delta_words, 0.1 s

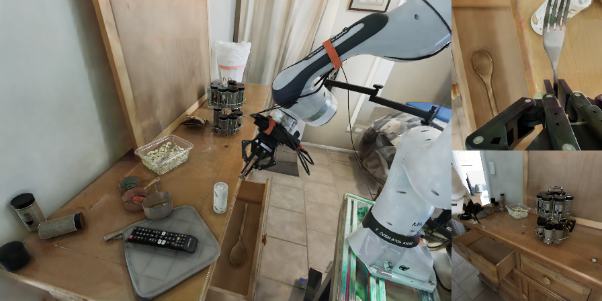R 87 433 562, -50 82 -27, -84 -38 40, 11. Camera 515, 3 54 84, 100 -5 0

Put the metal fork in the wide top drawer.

R right 25 down 9 away 3 tipaway 1 tipleft 2 close 11
